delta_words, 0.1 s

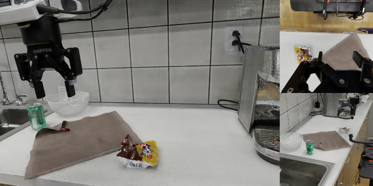R -197 102 401, 5 100 0, -98 5 19, 75. Camera 322, -1 26 97, 100 6 0

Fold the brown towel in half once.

R left 32 down 29 away 28 ccw 7 tipleft 1 close 7
